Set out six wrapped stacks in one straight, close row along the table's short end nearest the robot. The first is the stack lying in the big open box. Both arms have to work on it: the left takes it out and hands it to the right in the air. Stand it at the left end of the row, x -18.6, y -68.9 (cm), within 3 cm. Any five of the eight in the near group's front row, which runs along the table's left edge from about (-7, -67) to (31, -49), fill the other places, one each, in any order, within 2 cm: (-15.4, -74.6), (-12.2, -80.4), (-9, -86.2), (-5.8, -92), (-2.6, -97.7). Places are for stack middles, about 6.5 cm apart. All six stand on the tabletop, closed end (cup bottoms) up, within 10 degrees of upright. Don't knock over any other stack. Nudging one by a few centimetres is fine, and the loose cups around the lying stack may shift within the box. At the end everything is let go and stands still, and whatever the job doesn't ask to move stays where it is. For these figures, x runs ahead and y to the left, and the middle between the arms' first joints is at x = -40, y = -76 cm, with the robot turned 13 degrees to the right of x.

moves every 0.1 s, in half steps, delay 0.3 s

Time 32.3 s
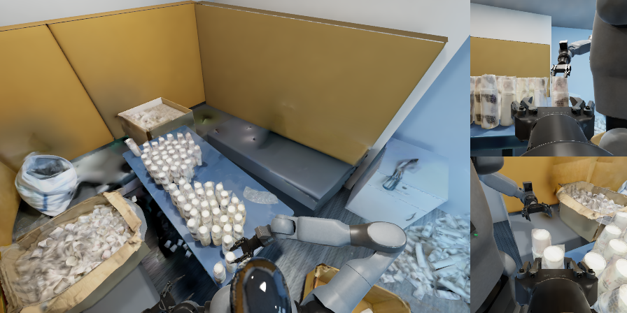C547 R495748317425562476469500595044e633669311 L455753294578491562562500422082e429713179

R480424532502504499500
R477442538503506497500
R470468548503508495500
R466486558504512493500
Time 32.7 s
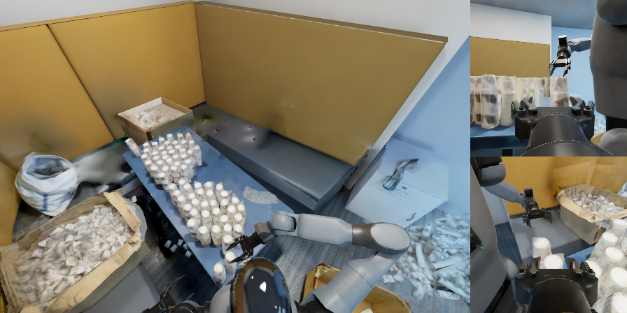C547 R494739318425562475469501595053e632666310 L455753294578491562562500422082e429713179

R463496561502514490500
R461496560502514492500
R460496562504514493500
R463498561504514493500
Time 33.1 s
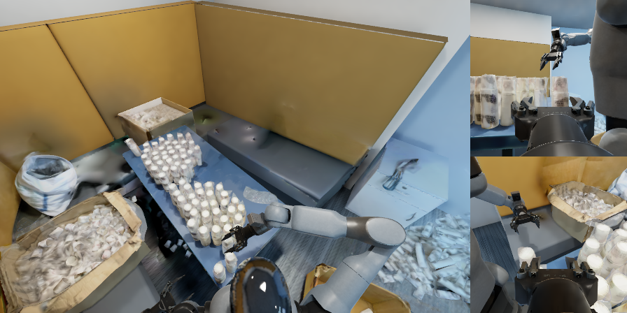C547 R488734327427566481476501597053e626661314 L455753294578491562562500422082e429713179

R464498555502512492500
R470498546501510494500
R474496539501508496500
R486498523e471472499
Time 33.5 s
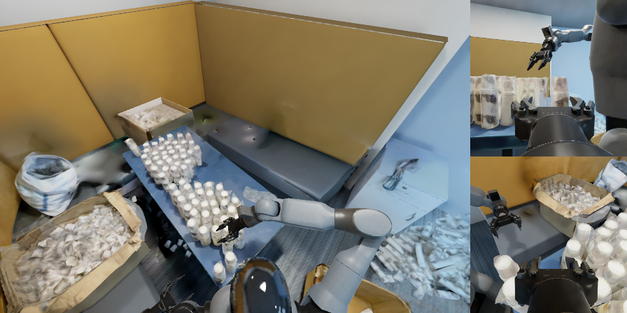C547 R480735338430570489485501599053e616657319 L455753294578491562562500422082e429713179

R489498522500504498500e472468495
R490498524503506495500
R489496522503506497500
R490496516
